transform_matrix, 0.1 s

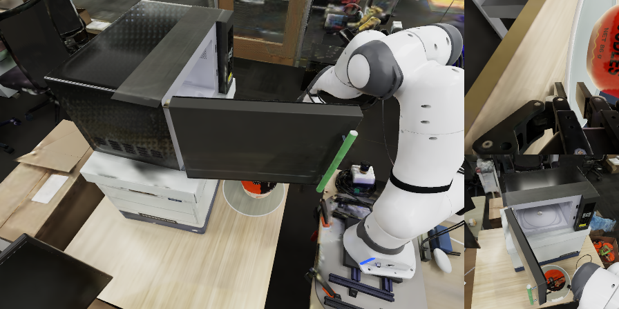R 360 -203 20, 56 64 -52, 32 41 85, 18. Camera 345 390 863, 19 -58 -79, -95 -32 0
matrix: -0.763 0.321 0.561 0.360 0.646 0.410 0.644 -0.203 -0.023 0.854 -0.520 0.020; gripper: 0.018

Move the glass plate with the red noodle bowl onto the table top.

matrix: -0.764 0.371 0.528 0.349 0.645 0.440 0.624 -0.202 -0.001 0.818 -0.576 0.026; gripper: 0.024
